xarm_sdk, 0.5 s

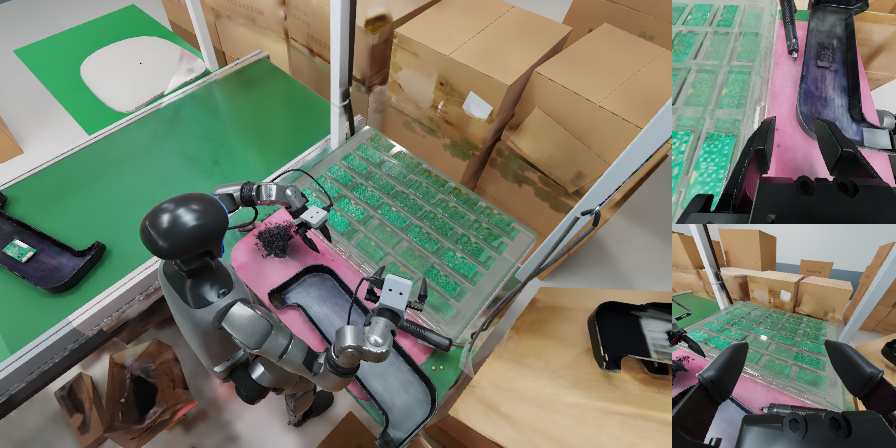R 296 -280 278, 91 38 -16, 39 -92 4, 82. L 289 -36 122, 3 -74 -67, -100 -5 1, 41. Camera -54 -431 1000, 39 40 -83, 71 -70 0
right.set_servo_cartesian([296.1, -279.6, 277.7, 164.5, -80.5, 38.2])
right.set_gripper_position(850)
left.set_servo_cartesian([288.7, -35.9, 121.7, 179.5, -47.9, -86.9])
left.set_gripper_position(427)

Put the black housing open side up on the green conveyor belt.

right.set_servo_cartesian([296.5, -281.6, 289.2, 156.5, -81.5, 46.2])
left.set_servo_cartesian([279.3, -95.4, 102.4, 179.0, -44.2, -94.7])
left.set_gripper_position(416)
